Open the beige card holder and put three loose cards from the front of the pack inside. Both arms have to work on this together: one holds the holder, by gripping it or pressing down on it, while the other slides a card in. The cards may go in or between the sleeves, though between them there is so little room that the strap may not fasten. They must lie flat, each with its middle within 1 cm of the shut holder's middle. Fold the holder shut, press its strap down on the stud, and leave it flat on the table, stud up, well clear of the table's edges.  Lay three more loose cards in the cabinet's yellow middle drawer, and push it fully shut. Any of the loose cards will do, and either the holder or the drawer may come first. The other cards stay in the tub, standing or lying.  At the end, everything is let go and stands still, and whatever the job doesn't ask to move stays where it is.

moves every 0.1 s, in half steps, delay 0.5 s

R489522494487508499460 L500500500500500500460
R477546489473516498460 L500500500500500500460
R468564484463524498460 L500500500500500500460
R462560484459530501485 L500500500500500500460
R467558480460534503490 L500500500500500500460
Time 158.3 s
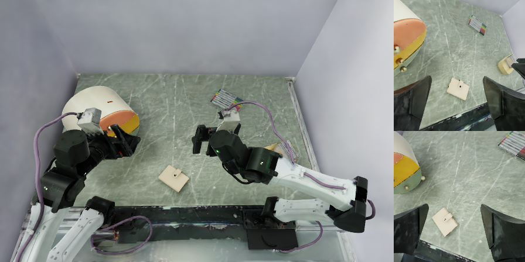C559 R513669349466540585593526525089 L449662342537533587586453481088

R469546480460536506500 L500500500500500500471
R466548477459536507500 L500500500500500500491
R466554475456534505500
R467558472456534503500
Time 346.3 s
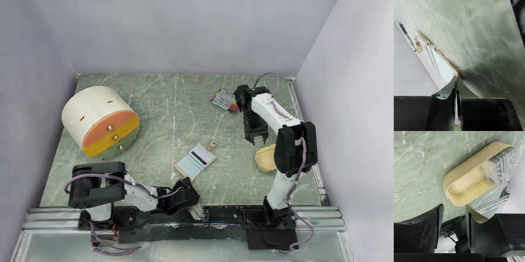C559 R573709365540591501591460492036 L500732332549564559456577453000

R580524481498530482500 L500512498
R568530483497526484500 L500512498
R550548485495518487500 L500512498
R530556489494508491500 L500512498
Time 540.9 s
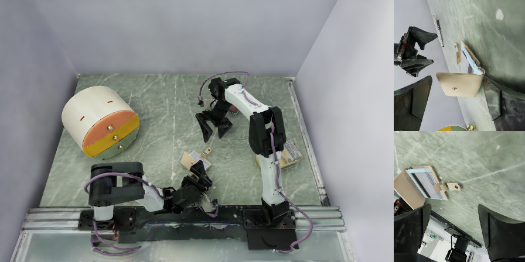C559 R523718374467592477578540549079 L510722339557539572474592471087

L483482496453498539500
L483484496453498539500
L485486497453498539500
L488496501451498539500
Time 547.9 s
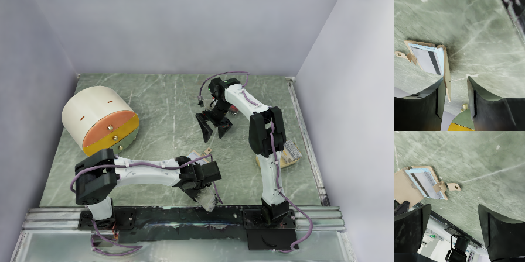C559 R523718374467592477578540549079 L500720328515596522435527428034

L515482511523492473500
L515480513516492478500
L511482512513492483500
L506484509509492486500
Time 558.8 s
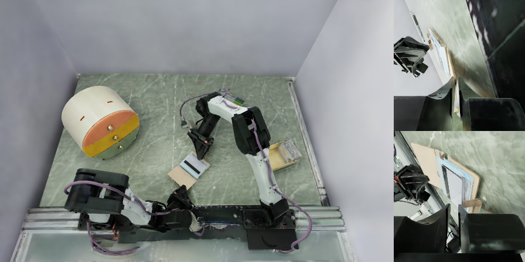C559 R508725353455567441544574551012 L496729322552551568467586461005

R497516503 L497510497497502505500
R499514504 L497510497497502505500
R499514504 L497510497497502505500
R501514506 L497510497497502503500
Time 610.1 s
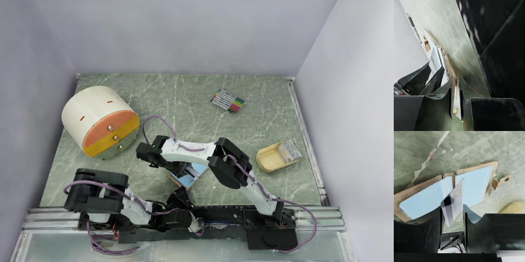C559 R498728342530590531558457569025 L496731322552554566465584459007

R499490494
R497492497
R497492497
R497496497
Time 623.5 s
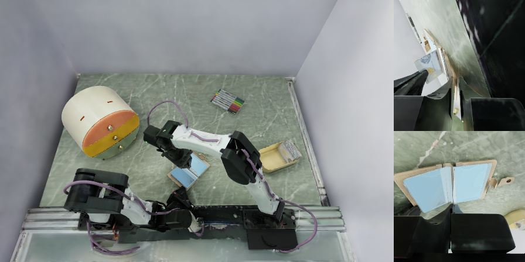C559 R498721343515598513563480575001 L496731322552554566465584459007

hold
hold
hold
R502502502
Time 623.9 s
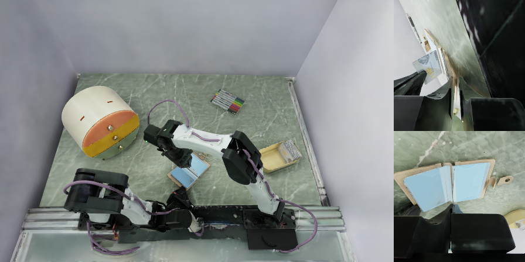C559 R498721343515598514563480575001 L496731322552554566465584459007

R503502503
R505500505
R505500505
R505500503
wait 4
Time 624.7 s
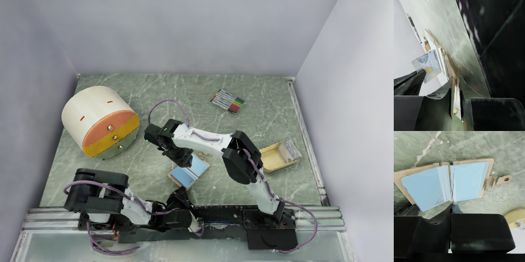C559 R498721344515598513563480575001 L496731322552554566465584459007

R502504498
R502504498
R502506498
R502506498
R502506498
R502504498
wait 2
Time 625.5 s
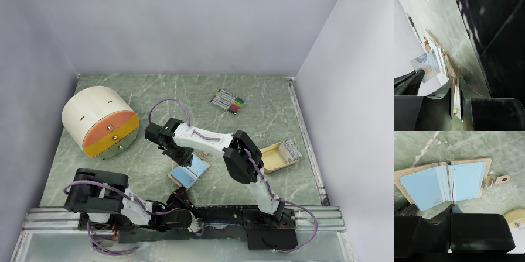C559 R499720344515598514563480575001 L496731322552554566465584459007

hold
R500504498
R500506498
R502506498
R500506500
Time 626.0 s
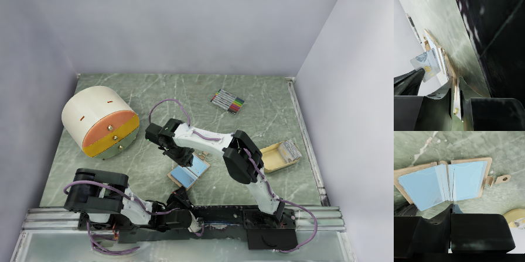C559 R499720344516598513563480575001 L496731322552554566465584459007

R498506500498500500500
R496506501
R496504501
R496504501
R496504501
R496504501
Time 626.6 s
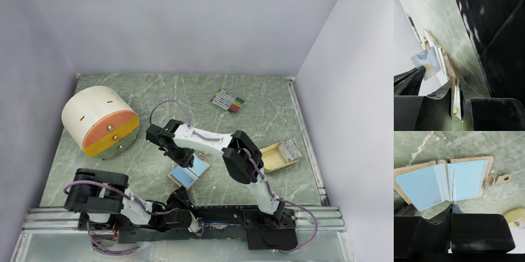C559 R500721344517598513563480575001 L496731322552554566465584459007

R496504501
R496504501
R496504501
R496504501
R496504501
R496504501
R496504501
R496504501
R496504501
R496502501500500500514
R496502501500500500512
R498502500500500498510
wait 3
R499500494
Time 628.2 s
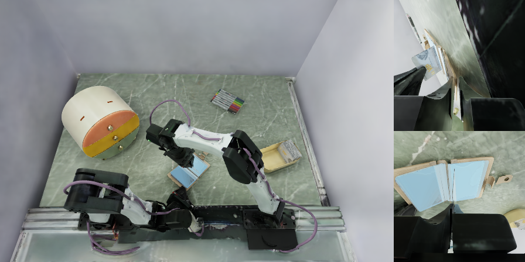C559 R500722344516598512563480575007 L496731322552554566465584459007

R496502491
R493504485
R492506483
R490510482
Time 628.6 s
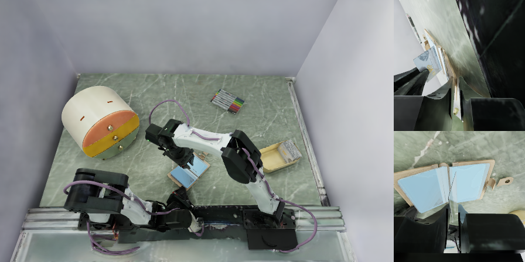C559 R499722344516598512563481575012 L496731322552554566465584459007

R488512480
R488512480
R486512483
R486512483
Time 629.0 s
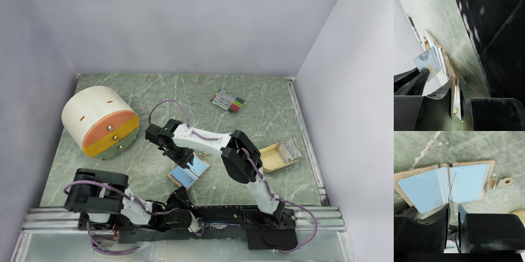C559 R499722344516598512563481575012 L496731322552554566465584459007

R488512482
R488512484
R488512484
R489514486
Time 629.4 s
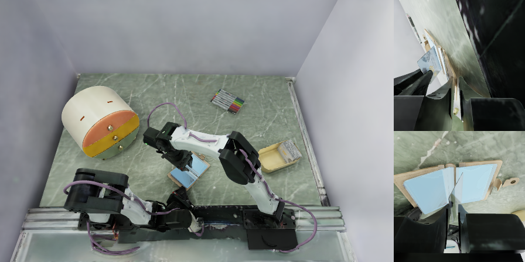C559 R498724342517598512562480576012 L496731322552554566465584459007

R491516486
R493516485
R495516487
R496516489
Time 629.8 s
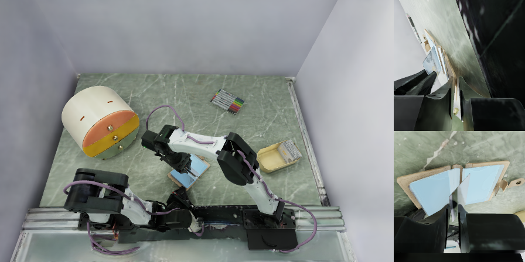C559 R497725340517598512562480576012 L496731322552554566465584459007

R496514489
R498514490
R498514490
R498514490
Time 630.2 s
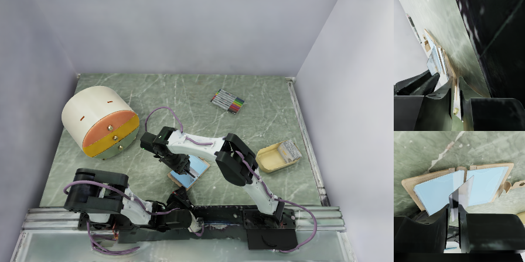C559 R496726339517598512563480575012 L496731322552554566465584459007

R498514490
R498514490
R501512494
R503510495
R505508497
R506506499
R506504499
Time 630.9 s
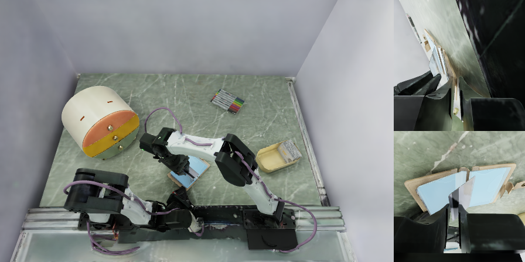C559 R495727339516598512563480575013 L496731322552554566465584459007

R506502499
R506502499
R506502499
R504500499
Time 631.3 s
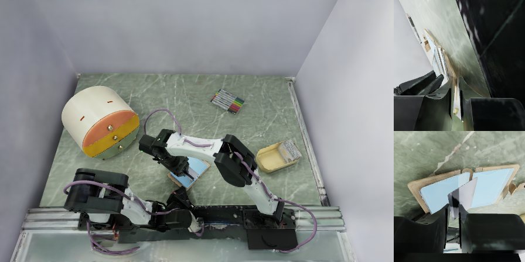C559 R494727338516598513563480575014 L496731322552554566465584459007

hold
hold
hold
R502500500500500500506
R502502500500500500506
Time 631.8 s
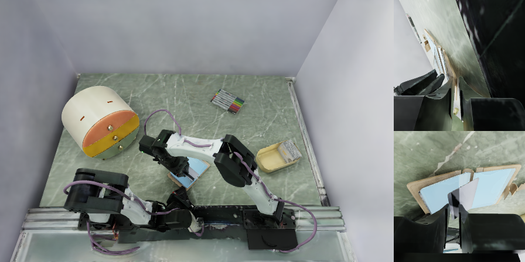C559 R494728338516598513563480575014 L496731322552554566465584459007

hold
R497494503
R497494503
R497494503
R498494500
R498494500
R498494500
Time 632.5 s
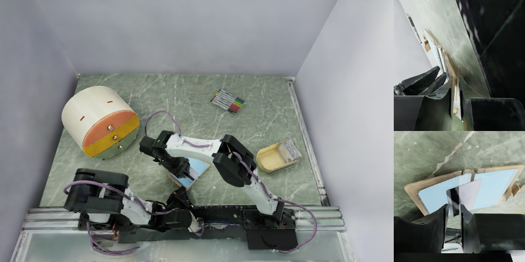C559 R495729338518598512563479575019 L496731322552554566465584459007

R498494502
R498494502
R498494500
R498494500
R498494500
R498494502
R501496504
R501496506
R504498507
R504500511
R507500515
R510502516
R510502518
R511502520
R506500517
R503500514
R498498511
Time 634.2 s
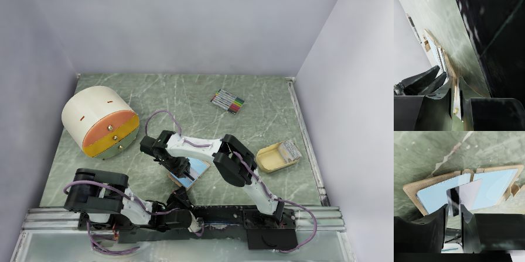C559 R496729338517598512563480575019 L496731322552554566465584459007

R498498509
R498498509
R498498509
R498498509
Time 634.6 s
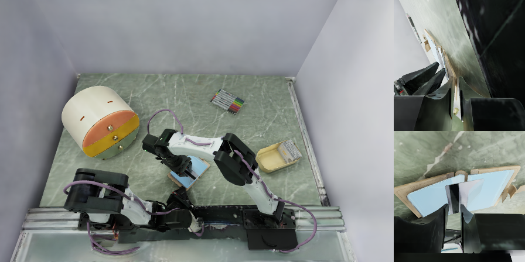C559 R497730339518598511563480575019 L496731322552554566465584459007

R498498509
R498498509
R497498507
R499496504
R498496502
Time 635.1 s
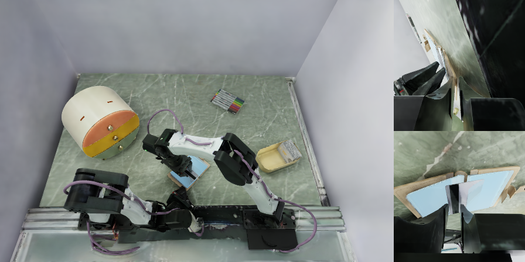C559 R497730339518598511563480575019 L496731322552554566465584459007

hold
hold
hold
hold
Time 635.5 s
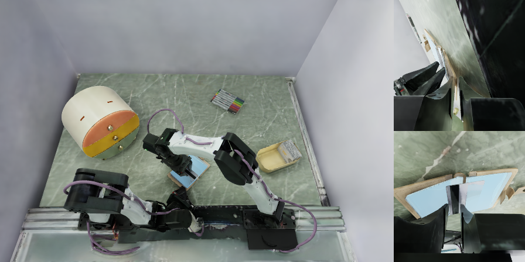C559 R497730340517598511563480576019 L496731322552554566465584459007

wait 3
R505498505
R508498510
R513498514
R516498515
R517500515
R517500513
R517502513
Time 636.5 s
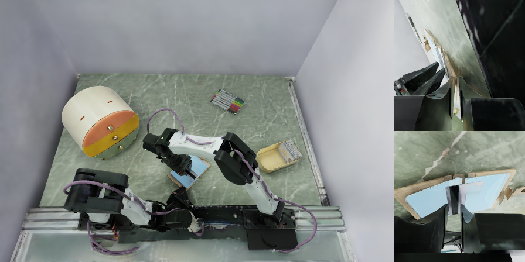C559 R497730341517598512563480575019 L496731322552554566465584459007

R517502513
R514502507
R514502507
R514500507
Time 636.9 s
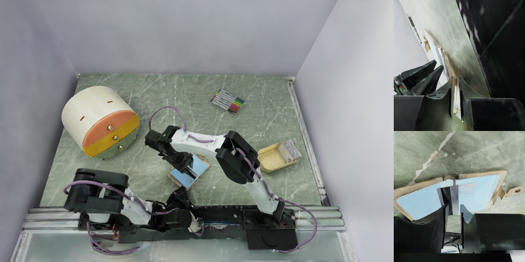C559 R498730343516598513563479575019 L496731322552554566465584459007

R513500505
R511500504
R508502498
R505502497
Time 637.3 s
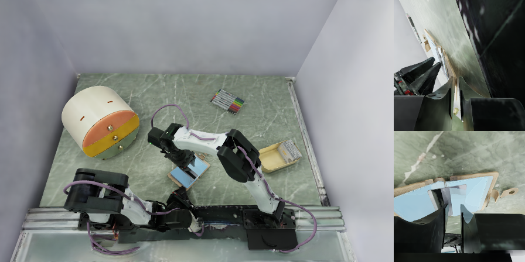C559 R500730346516598513563479575019 L496731322552554566465584459007

R505502495
R503502495
R503500497
R502500498
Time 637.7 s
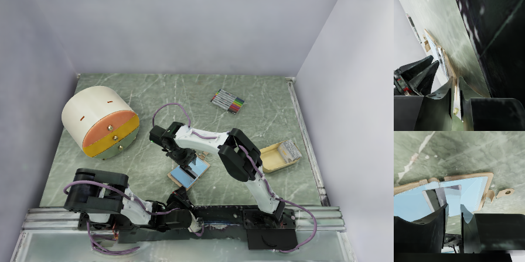C559 R501729347516598513563479575019 L496731322552554566465584459007

hold
hold
R494498491
R489494486
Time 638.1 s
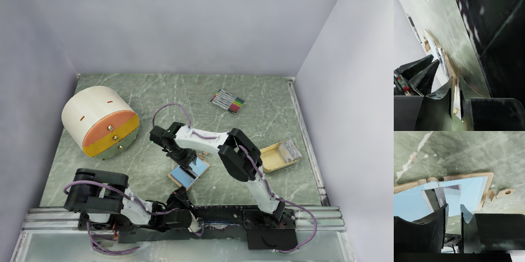C559 R502730347517598513563479575019 L496731322552554566465584459007

R481494479
R477496476
R477496476
R474494475
R475496477
R473496479
R475496481
R478498484
R483500487
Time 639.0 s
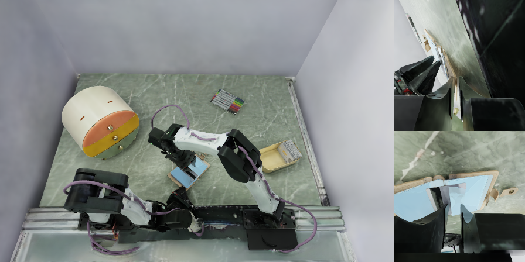C559 R501730345517598513562479576019 L496731322552554566465584459007

R487504488
R488508490
R487510488498502498500
R487514488495502497500
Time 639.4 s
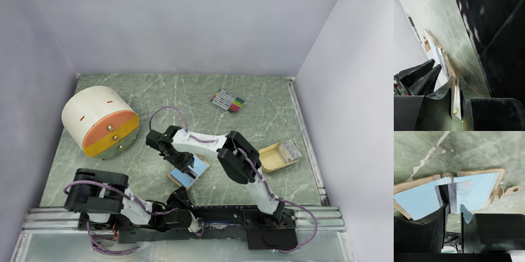C559 R499729343516598514562479576019 L496731322552554566465584459007

R489512488
R488512490
R488514490
R488514490
R490514490
R492514490
R496510491
R499506494
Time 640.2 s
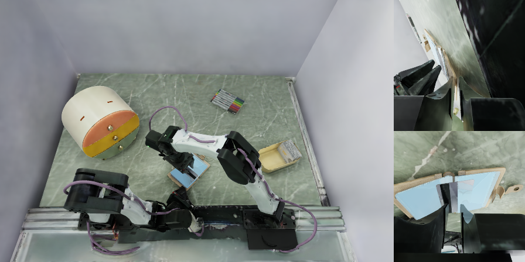C559 R499728343516598514562479575019 L496731322552554566465584459007

hold
hold
hold
R500504500
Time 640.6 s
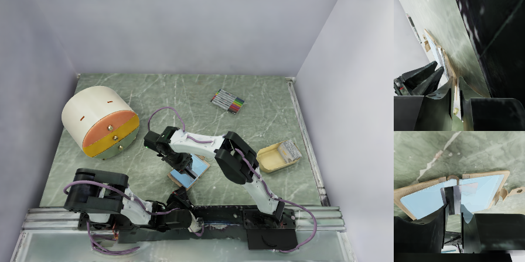C559 R497730342517598512562480575019 L496731322552554566465584459007

R502506500
R505506503
R508508507
R510508510
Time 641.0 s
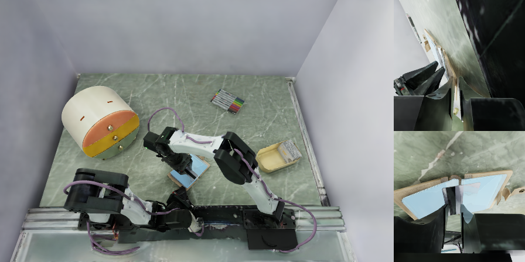C559 R497730342517598512563480575019 L496731322552554566465584459007

R513508514
R516508517
R518508519
R523508522
R526508525
R528508525
R526508525
R524508526
R524506526
R521504522
R518502519
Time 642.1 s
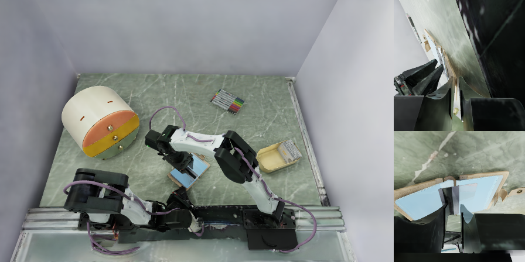C559 R499730343518598511563480575019 L496731322552554566465584459007

R516502517
R516502517
R516502517
R514502515
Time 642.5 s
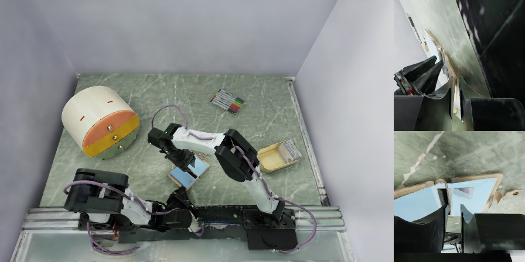C559 R500731345518598510563481575019 L496731322552554566465584459007

R506502511
R504504507
R504502507
R504502507
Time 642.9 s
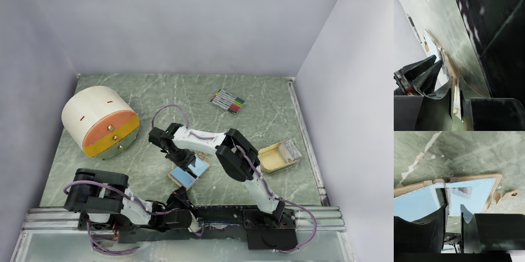C559 R501731345517598510563482576019 L496731322552554566465584459007

R504502507
R504502507
R504502507
R502502508
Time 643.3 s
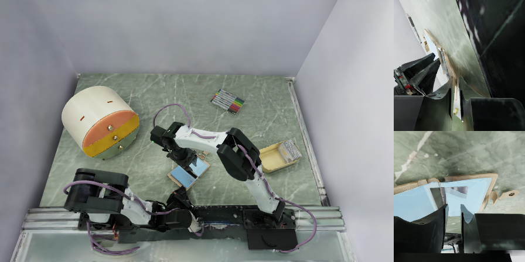C559 R502731346517598509563482576019 L496731322552554566465584459007

R503502505
R503502505
R504502507
R501498506
R499494506
R499488506
R497484505
R497484505
R497484507
R497486507
R495486507
R495486507
R495486507
R495488505
R493490497
R494496489
R495498487
R497500486
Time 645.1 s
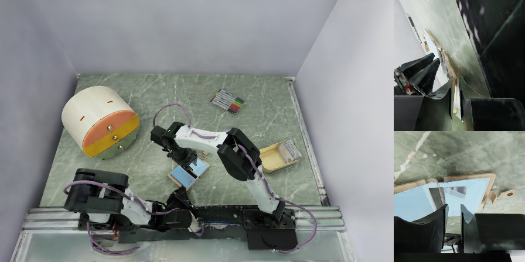C559 R502731347517598511562480576019 L496731322552554566465584459007

R497502488
R496504491
R496504493
R496504493
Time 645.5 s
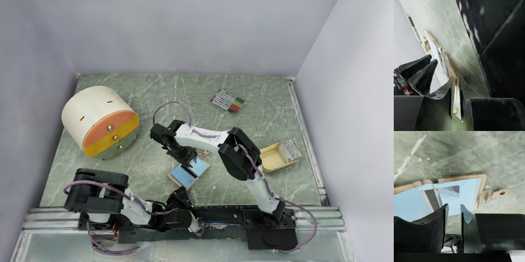C559 R502729349517598514563478575019 L496731322552554566465584459007

R497502495
R497500497
hold
hold
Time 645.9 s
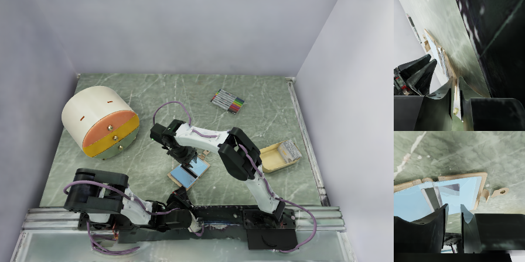C559 R502729348518598513562479575019 L496731322552554566465584459007

hold
hold
hold
hold
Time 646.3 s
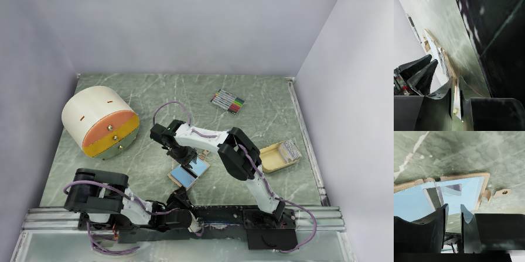C559 R502729348517598511563480575019 L496731322552554566465584459007

R503500505502502500540
R508500509502500500540
R511500512500500500528
R514500515
R513504514500500498500
R513506512
R512508510
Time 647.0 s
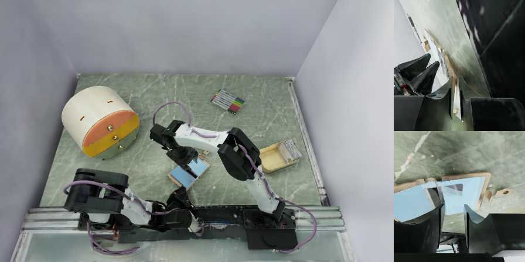C559 R502729348517598511563480575044 L496731322552554566465584459007

R512512508499498496500
R512512508
R512512508
R513510512
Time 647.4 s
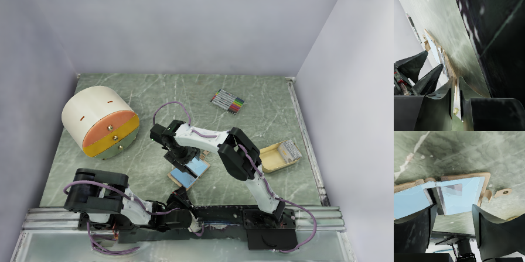C559 R502729348517598511563480575059 L496731322552554566465584459007

R515508513
R516508515
R516508515
R516506515
R517506513
R517506513
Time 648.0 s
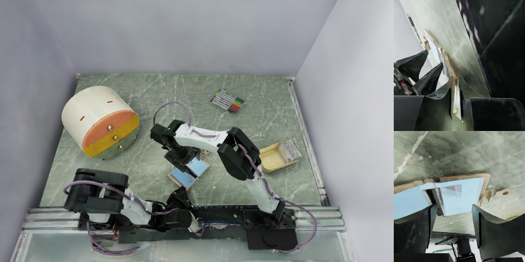C559 R502730348518598511563480575059 L496731322552554566465584459007

R517506513
R517506511
R514506509
R514506507
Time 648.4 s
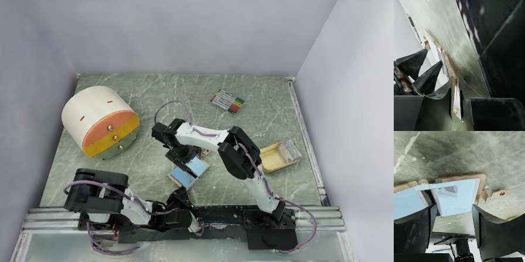C559 R503730349518598511563480575059 L496731322552554566465584459007

R511506506
R511506506
R511506506
R511506506
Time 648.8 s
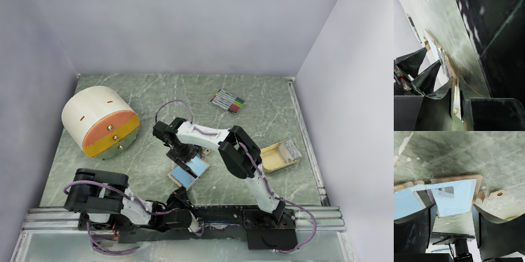C559 R504730350518598510563480575059 L496731322552554566465584459007

R510504506
R509504504
R509504504
R509504504
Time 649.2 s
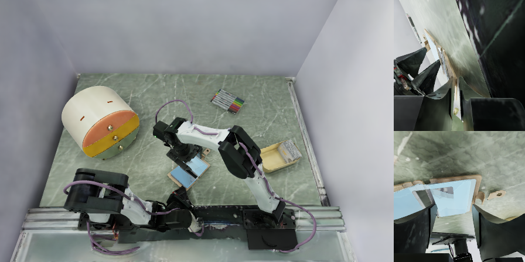C559 R504730350518598510562480576059 L496731322552554566465584459007

R509504504
R509504504
R509504504
R509504504
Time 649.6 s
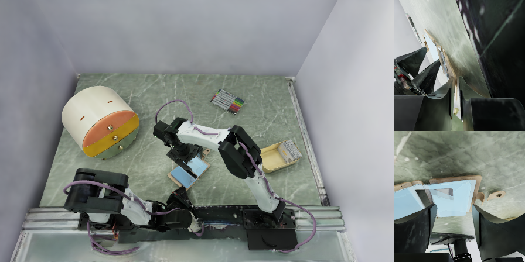C559 R505730350518598510562481576059 L496731322552554566465584459007

R509504504
R509504504
R507496503502502498492
R506488501502502498492
R503488495500500500486
R499486494500500502492
R494488491499500506494
R489488488498500509500
R486488485497500513500
R484490481495498515500
R480490476493498516500
